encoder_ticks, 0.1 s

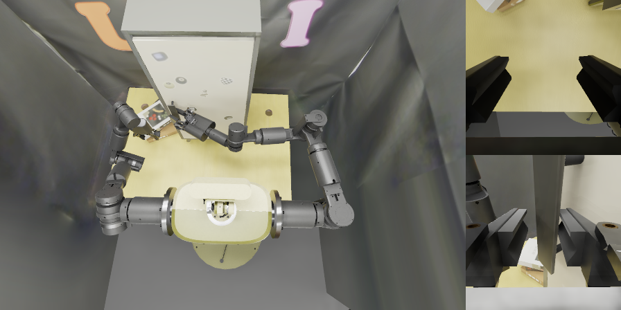R joints -2 103 7 -86 26 47 65, 432 234 521, 52 81 -27, 84 -54 0, 28. L joints -128 -75 114 -117 -42 139 -47, 400 417 304, 3 0 -100, 0 -100 0, 61. Camera -47 -27 1421, 31 -1 -95, 2 -100 1
2029,3218,2123,1067,2346,2581,2787,28,595,1200,3349,712,1571,3630,1518,61

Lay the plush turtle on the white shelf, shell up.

2032,3200,2125,1027,2341,2602,2799,28,595,1200,3349,712,1571,3630,1518,62
